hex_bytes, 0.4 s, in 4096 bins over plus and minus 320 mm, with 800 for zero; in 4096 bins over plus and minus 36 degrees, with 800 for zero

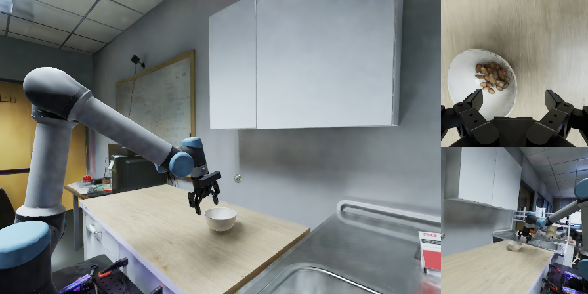R -53 302 879, 20 97 16, -72 26 -64, 85. Camera 579, 0 5 100, 100 0 0

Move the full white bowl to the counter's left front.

80E7FD8197FD819806000
